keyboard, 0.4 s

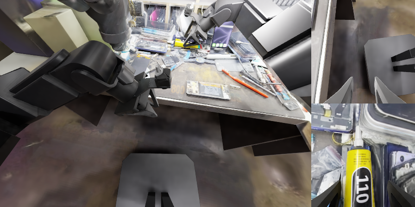R 152 280 529, -54 79 30, 19 -23 95, 60. L -4 259 132, 59 80 -10, -16 0 -99, 28. Base. Camera 324, 0 86 51, 100 0 0

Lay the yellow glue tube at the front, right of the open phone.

R> f5 w2 L> x1
